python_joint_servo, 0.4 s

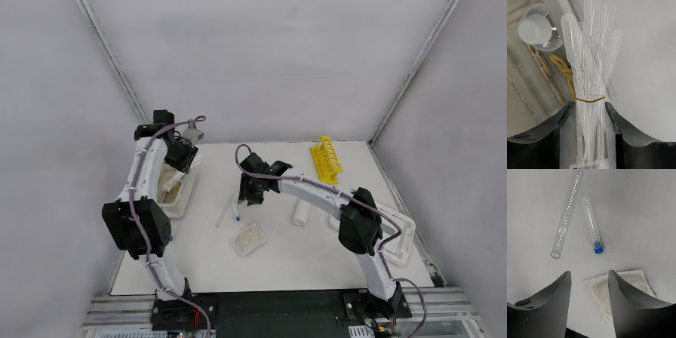R joints 48 127 112 -45 -1 51, 334 113 108, 32 40 -86, 2 -91 -41, 33. L joints 5 109 112 -67 10 34, 428 333 205, 45 -13 -89, -49 -86 -12, 25. Camera -76 73 802, 63 0 -77, -2 -100 -2
right.servo_j([0.836, 2.209, 1.961, -0.788, -0.023, 0.894])
right.gripper.move(0.033)
left.servo_j([0.082, 1.902, 1.947, -1.161, 0.172, 0.594])
left.gripper.move(0.025)

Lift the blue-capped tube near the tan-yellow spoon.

right.servo_j([0.895, 2.444, 2.236, -0.850, 0.158, 0.688])
right.gripper.move(0.034)
left.servo_j([0.204, 2.005, 2.162, -1.219, 0.076, 0.497])
left.gripper.move(0.000)
